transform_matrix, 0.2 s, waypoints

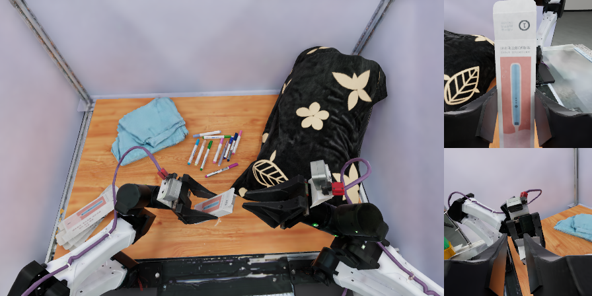R 122 -47 404, 28 91 31, 94 -20 -26, 22. L 144 30 273, -16 -98 15, -99 16 2, 48. Camera -34 21 902, 49 -2 -87, -2 -100 1
right matrix: 0.175 0.944 0.280 0.122 -0.361 -0.203 0.910 -0.047 0.916 -0.260 0.305 0.404; gripper: 0.022
left matrix: 0.047 -0.986 -0.157 0.144 0.139 0.162 -0.977 0.030 0.989 0.025 0.145 0.273; gripper: 0.048

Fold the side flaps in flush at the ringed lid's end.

right matrix: 0.556 0.729 0.399 0.131 -0.201 -0.347 0.916 -0.047 0.806 -0.589 -0.046 0.380; gripper: 0.028
left matrix: 0.047 -0.986 -0.157 0.144 0.140 0.162 -0.977 0.030 0.989 0.024 0.145 0.273; gripper: 0.037
